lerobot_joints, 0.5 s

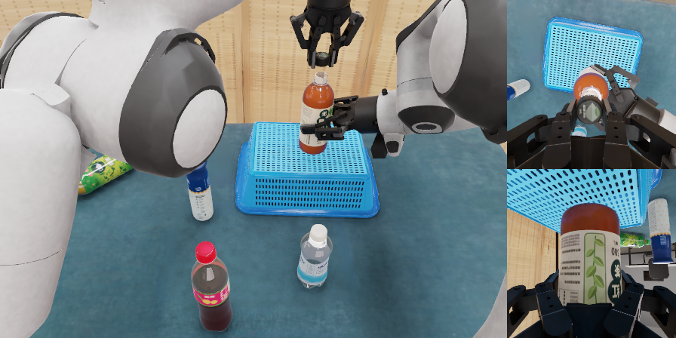R joints 1 21 -5 -120 90 118 -1, 633 -111 212, 35 85 -39, -92 38 1, 61. L joints -31 37 2 -56 -1 93 -85, 631 -117 366, 0 0 -100, 17 -99 0, 28. Camera -81 -26 756, 71 5 -70, 5 -100 -1
{"right_j1.pos": 1.0, "right_j2.pos": 21.3, "right_j3.pos": -4.7, "right_j4.pos": -119.5, "right_j5.pos": 89.9, "right_j6.pos": 118.0, "right_j7.pos": -1.3, "right_grip.pos": 71, "left_j1.pos": -31.3, "left_j2.pos": 36.7, "left_j3.pos": 2.1, "left_j4.pos": -55.9, "left_j5.pos": -1.3, "left_j6.pos": 92.7, "left_j7.pos": -84.5, "left_grip.pos": 33}

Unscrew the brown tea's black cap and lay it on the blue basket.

{"right_j1.pos": 0.9, "right_j2.pos": 24.1, "right_j3.pos": -4.6, "right_j4.pos": -118.8, "right_j5.pos": 91.3, "right_j6.pos": 117.9, "right_j7.pos": -3.8, "right_grip.pos": 25, "left_j1.pos": -27.0, "left_j2.pos": 40.4, "left_j3.pos": 3.0, "left_j4.pos": -56.4, "left_j5.pos": -2.1, "left_j6.pos": 96.8, "left_j7.pos": -79.5, "left_grip.pos": 0}
